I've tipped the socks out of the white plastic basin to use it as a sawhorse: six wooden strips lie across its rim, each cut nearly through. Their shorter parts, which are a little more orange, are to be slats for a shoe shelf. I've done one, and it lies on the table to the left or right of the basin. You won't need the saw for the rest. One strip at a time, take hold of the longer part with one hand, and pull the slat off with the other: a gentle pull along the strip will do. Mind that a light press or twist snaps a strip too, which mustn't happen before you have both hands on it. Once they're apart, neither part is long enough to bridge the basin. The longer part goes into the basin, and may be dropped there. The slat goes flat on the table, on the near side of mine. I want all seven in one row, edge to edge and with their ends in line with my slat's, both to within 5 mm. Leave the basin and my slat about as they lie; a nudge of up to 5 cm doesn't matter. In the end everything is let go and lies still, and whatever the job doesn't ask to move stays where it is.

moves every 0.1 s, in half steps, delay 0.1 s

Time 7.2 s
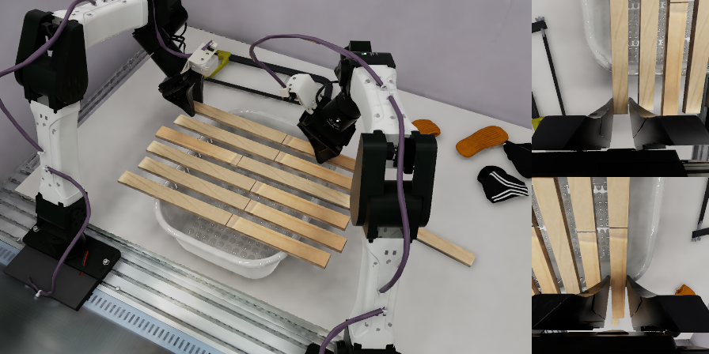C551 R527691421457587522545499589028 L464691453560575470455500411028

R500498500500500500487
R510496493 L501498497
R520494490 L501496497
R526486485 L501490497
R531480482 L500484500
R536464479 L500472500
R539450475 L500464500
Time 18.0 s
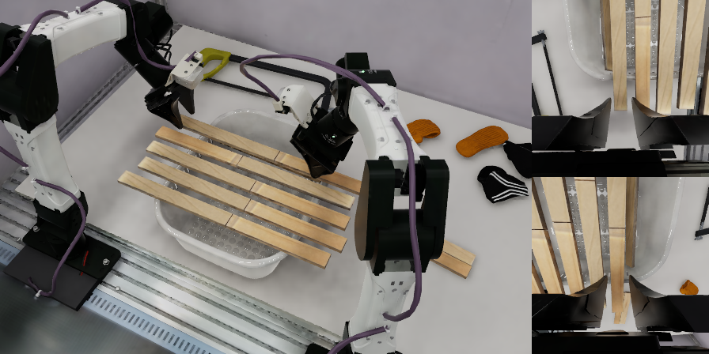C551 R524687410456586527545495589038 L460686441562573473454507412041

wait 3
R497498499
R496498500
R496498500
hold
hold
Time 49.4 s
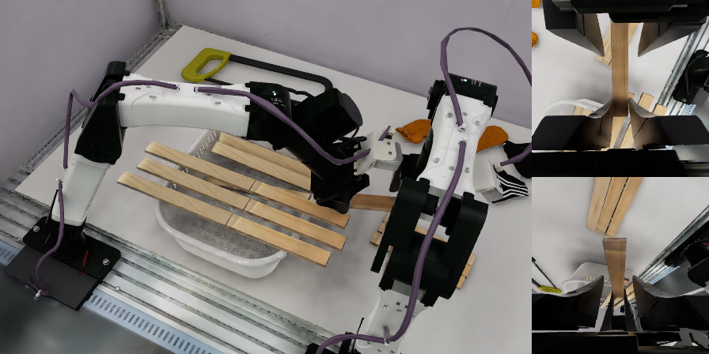C551 R560681380500600500490500400053 L537682382566575495491501400028

R506504506
R506504506
R506504506
R505504504
R505504504
R504504502
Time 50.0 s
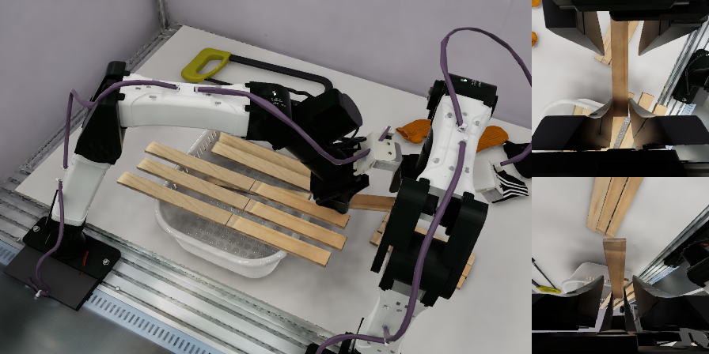C551 R560682380500600500491500400053 L537682382566575495491501400028

R504504502
R502504503
R503504505
R502502503
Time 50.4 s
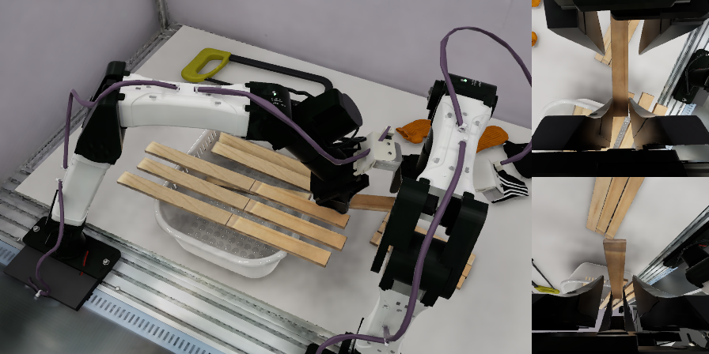C551 R560682380500600500492500400053 L537682382566575495491501400028

R502502503
hold
hold
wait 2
R500498500501500502462
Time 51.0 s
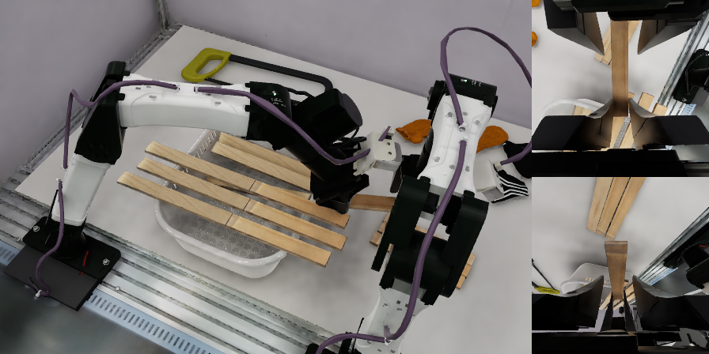C551 R560682380500600500492500400053 L537682382566575495491501400028

R500498500501500502462
R498498501501500502471
R497498499500500500487
R497498499500500500487
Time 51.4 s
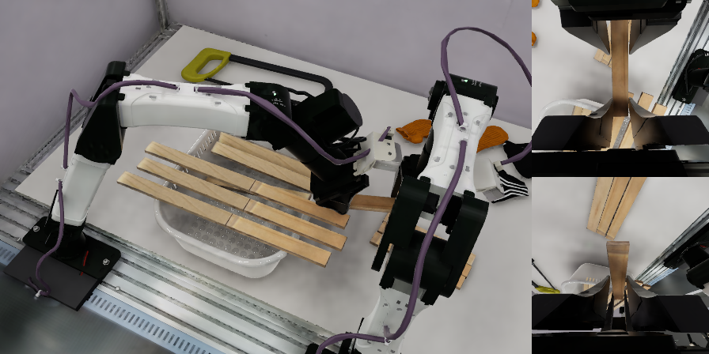C551 R561682380500600500492500400028 L537682382566575495491501400028

R498498501500500500487
L500500500500500500515
L500500500500500500515
L500500500500500500514
hold
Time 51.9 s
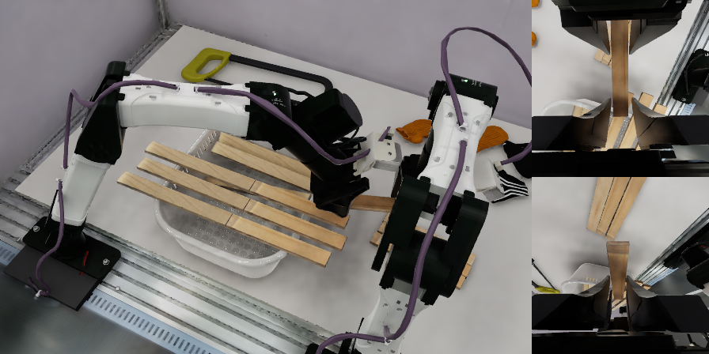C551 R561682380500600500492500400028 L537682382566575495491501400041

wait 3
R509498499 L464492504
R518498498 L430484510
R541498478504508500490 L388482525502506499500
R558500458506514498490 L364478540503510498500
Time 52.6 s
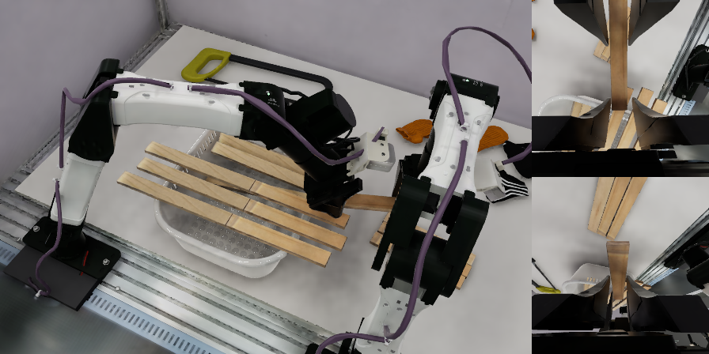C551 R562682380501600500491500400028 L532682382565576495491501400042

R577514431512526497490 L358484563506516494500
R581524412517532494490 L355500574507522496500
R560560428524536489490 L350518573506528498500
R543590456529538486490 L346528568506532501500
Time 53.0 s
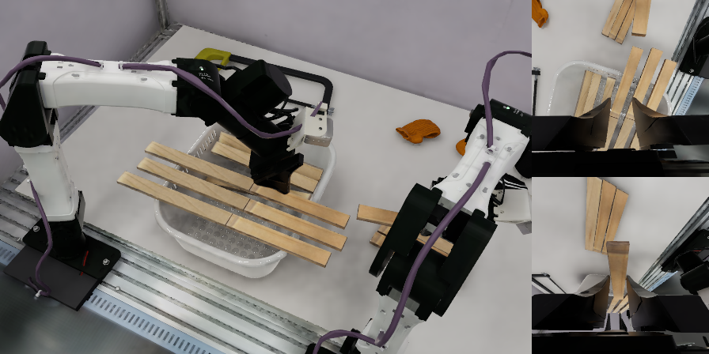C551 R574686368501600501473501404028 L509676393567574496488505401042

R520630490530538483490 L345530562506536501500
R515650516530540480490 L342530557504538502500
R523638533531540478490 L336536551502540506500
R532616542530538476490 L334540545500542507500
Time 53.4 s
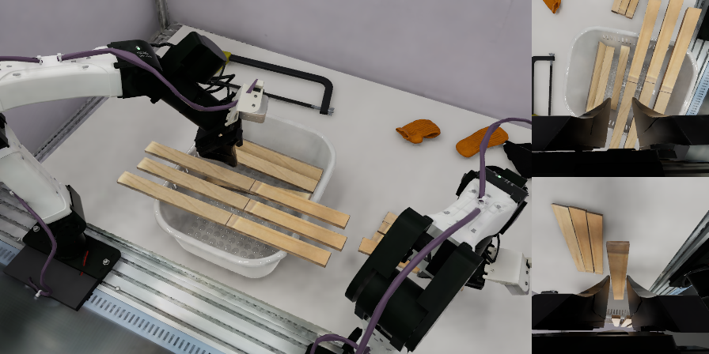C551 R573707359504600505457506410028 L485674408569572495481512402042

R540578548528528477490 L332546539498546508500
R541554545523520480490 L331548530495548510500
R532532534516512485490 L354556513491548508500
R522520524511508488490 L379560497489546505500
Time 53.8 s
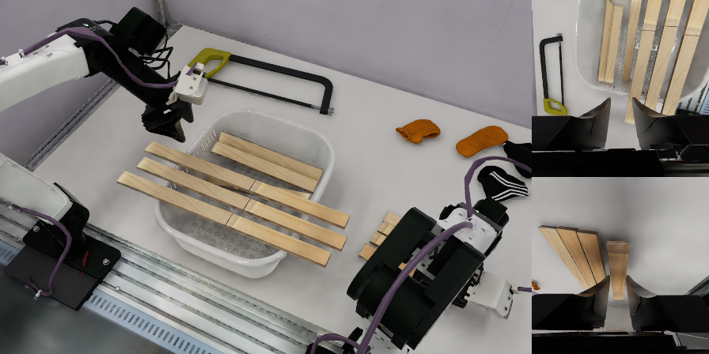C551 R576720363512599512447517417028 L460676423567574495473518406042

R513510513507506493490 L433558474486540500500
R507506507504504495490 L471556462483532496500
R502508503 L496546453481524496500
R501508502 L502538456478516495500
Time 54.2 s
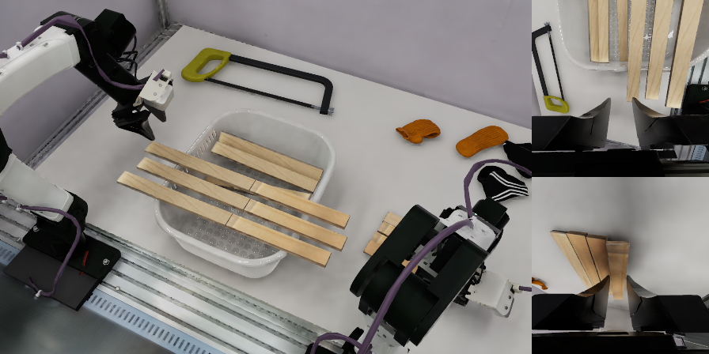C551 R578721365515598515446521418028 L448681427563577489460520411042

R500508500 L504528459476510496500
R497506499 L504528462476508496500
R497504499 L501528461475506497500
L501528461476506499500
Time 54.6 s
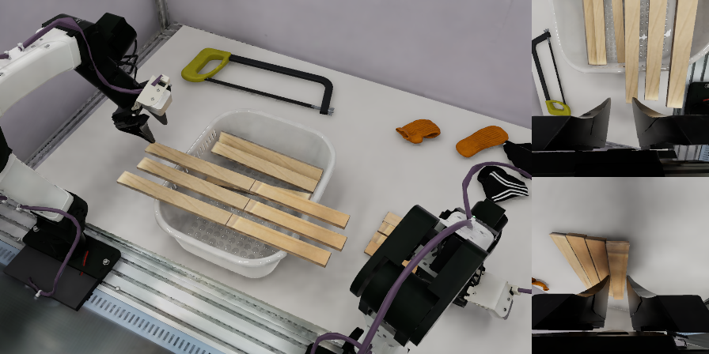C551 R578722365516597515445522419028 L448681426564576487457522413042

L502526466477504501500
L501514476483502499500
L501504487492500498500
L501500494
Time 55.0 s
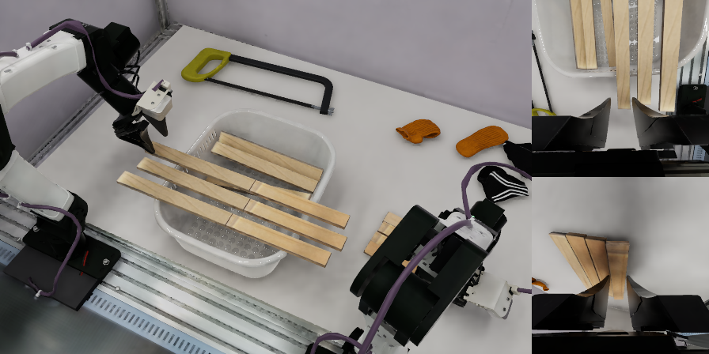C551 R578722365517597515445522419028 L448685422563574478455513412042

hold
hold
hold
hold
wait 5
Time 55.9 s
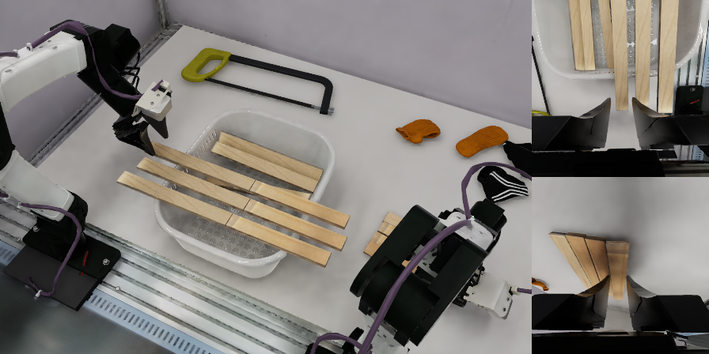C551 R578722365517597515445522419028 L448685421564573477455512412042

hold
hold
hold
hold
hold
